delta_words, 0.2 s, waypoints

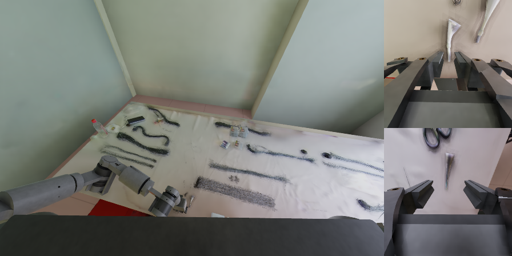R 762 816 19, 0 100 2, -17 2 -98, 60. L -77 871 152, 1 100 0, 97 -1 -23, 22. Base. Camera 892, 0 72 69, 100 0 0

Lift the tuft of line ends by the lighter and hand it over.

R right 8 down 14 near 3 tipnear 1 cw 1 open 3 L left 1 down 1 near 1 tipaway 0 open 5 B500500500
